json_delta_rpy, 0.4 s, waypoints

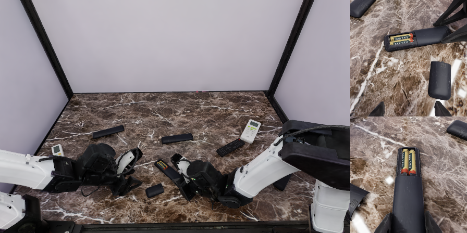R 194 -16 16, 53 60 -60, 75 -66 0, 37. L 173 136 50, 38 -61 -70, -80 -59 7, 57. Camera -174 -20 663, 73 3 -68, 4 -100 -1

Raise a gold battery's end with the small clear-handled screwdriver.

{"right": {"position": {"x": -0.1, "y": 0.0, "z": -0.4}, "rotation": {"roll": 0.0, "pitch": -0.1, "yaw": -0.1}, "grip": 0.00}, "left": {"position": {"x": 5.5, "y": 68.8, "z": 7.1}, "rotation": {"roll": 23.5, "pitch": 21.4, "yaw": 24.7}, "grip": 0.61}}
